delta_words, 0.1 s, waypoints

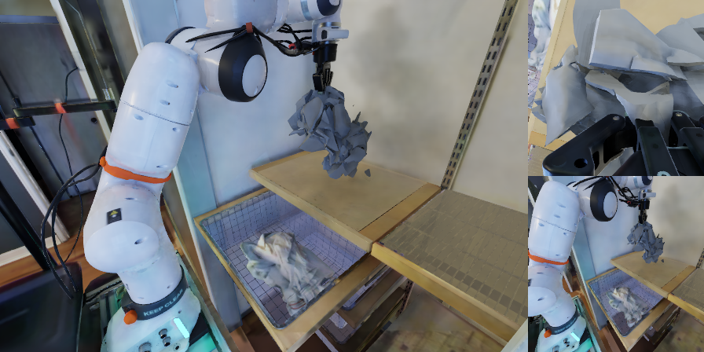R 198 121 817, -2 100 0, 56 2 83, 13. Camera 428, -3 45 89, 100 7 0

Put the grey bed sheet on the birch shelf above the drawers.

R right 11 down 46 away 13 ccw 3 tipright 2 close 13
